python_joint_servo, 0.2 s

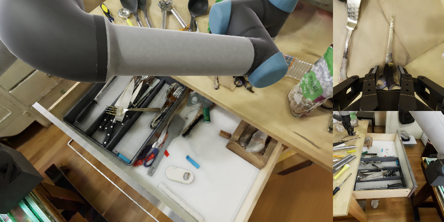R joints -215 -34 53 -109 -90 -88, 750 -365 241, 0 0 -100, 80 -60 0, 34. Camera 241 -459 833, 35 29 -89, 65 -76 0
arm.servo_j([-3.756, -0.588, 0.922, -1.901, -1.571, -1.538])
arm.gripper.move(0.034)

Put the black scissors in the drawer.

arm.servo_j([-3.754, -0.584, 0.920, -1.902, -1.571, -1.537])
